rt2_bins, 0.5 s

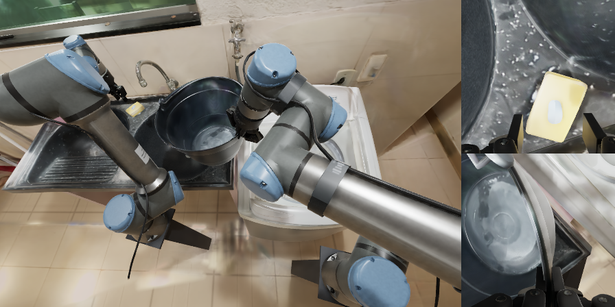R 308 32 306, 13 30 -94, -51 -79 -33, 6. L 538 747 133, 0 0 -100, 12 99 0, 48. Camera -25 -95 819, 44 23 -87, 25 -96 -13

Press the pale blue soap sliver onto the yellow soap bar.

0 129 223 81 128 127 128 254 126 128 130 127 128 128 52
